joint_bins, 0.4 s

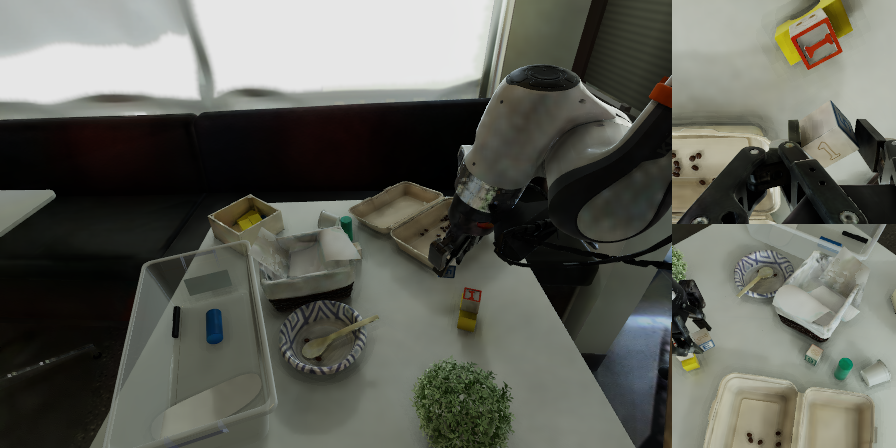R joints 8 5 -12 -155 -26 174 35, 464 -5 103, 25 -8 -97, 24 97 -1, 42. Camera 291 481 544, 54 -61 -57, -78 -63 -7

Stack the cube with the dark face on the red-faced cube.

130 118 118 116 70 125 196 5
